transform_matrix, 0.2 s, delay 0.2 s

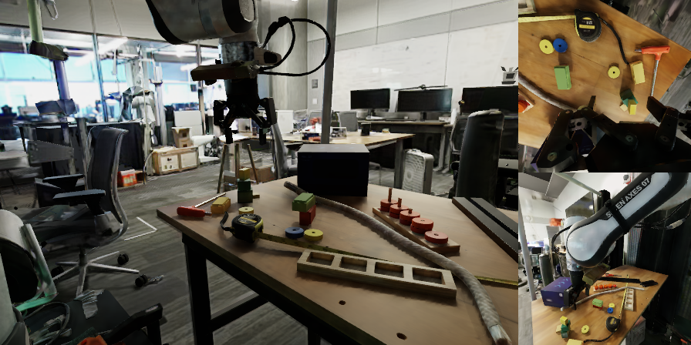R 509 270 165, 5 0 -100, -37 93 -1, 80. Camera 61 -304 257, 63 75 -21, 76 -65 -3
matrix: -0.928 -0.371 0.045 0.509 -0.371 0.929 0.004 0.270 -0.043 -0.014 -0.999 0.165; gripper: 0.080

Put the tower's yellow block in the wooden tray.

matrix: -0.907 -0.422 0.000 0.560 -0.422 0.907 -0.004 0.342 0.001 -0.004 -1.000 0.143
